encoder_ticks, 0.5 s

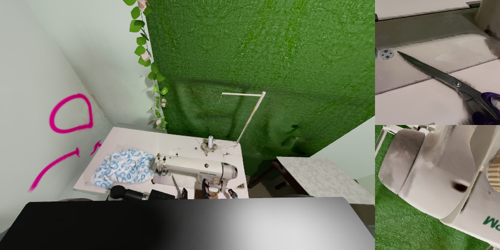R joints 90 -60 -139 -95 -87 -20 2, 321 -233 122, 52 5 -85, 56 73 38, 100, tips -32 88 165, 24 193 213, 21 219 189, 21 238 158. L joints 87 102 69 58 -48 -101 -7, 267 108 81, -36 -20 -91, -48 88 0, 78, tips -25 -97 159, -7 -177 185, -13 -201 161, -14 -218 131. Torso joints 73. Base. Camera 109 1 972, 65 -1 -76, -1 -100 0
3077,1369,471,969,1057,1821,2075,100,-32,88,165,24,193,213,21,219,189,21,238,158,3037,3207,2837,2703,1499,894,1970,78,-25,-97,159,-7,-177,185,-13,-201,161,-14,-218,131,73,0,0,2048

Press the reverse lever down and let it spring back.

3077,1369,471,969,1057,1820,2075,100,-32,88,165,24,193,213,21,219,189,21,238,159,2995,3193,2793,2534,1439,892,1894,88,-26,-96,160,2,-187,192,-4,-211,167,-5,-228,136,73,0,0,2048
